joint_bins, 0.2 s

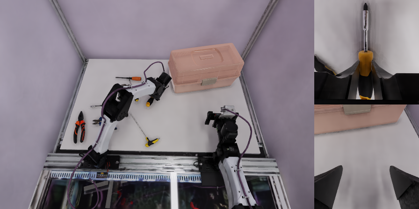R joints 0 15 0 3 3 -1, 249 -314 114, 98 -6 -18, -5 -100 3, 92. L joints -38 131 99 -35 -20 -3, 422 41 23, 52 4 -85, -44 -84 -31, 24. Camera -205 -8 944, 52 2 -85, 3 -100 -1

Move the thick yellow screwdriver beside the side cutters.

128 128 128 128 128 128 254 127 123 128 120 129 128 0
